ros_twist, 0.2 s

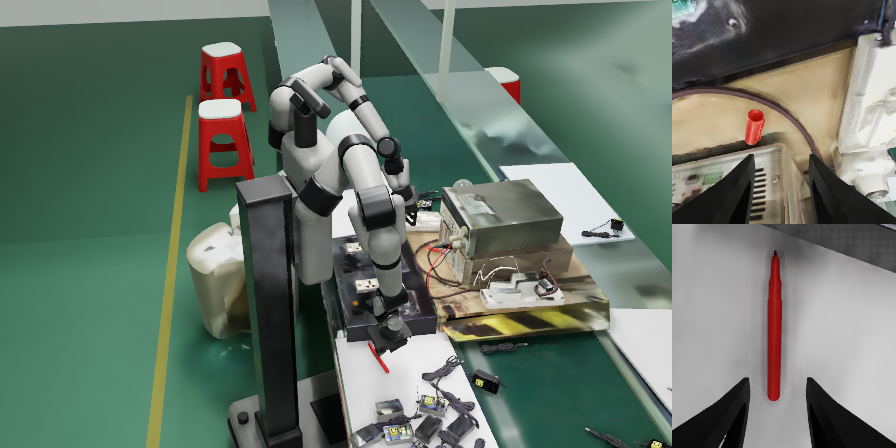R 115 -329 56, -1 21 -98, 100 4 0, 36. L 391 33 180, 33 -14 -93, 51 86 5, 33. Base. Camera -471 -1369 1277, 32 76 -56, 92 -39 0

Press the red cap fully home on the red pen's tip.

right_twist: {linear: {x: 0.000, y: 0.000, z: 0.000}, angular: {x: 0.00, y: 0.00, z: 0.00}}
right_gripper: {position: 0.035}
left_twist: {linear: {x: 0.025, y: -0.098, z: -0.013}, angular: {x: 0.10, y: -0.31, z: -0.64}}
left_gripper: {position: 0.034}
cmd_vel: {linear: {x: 0.000, y: 0.000}, angular: {z: 0.00}}
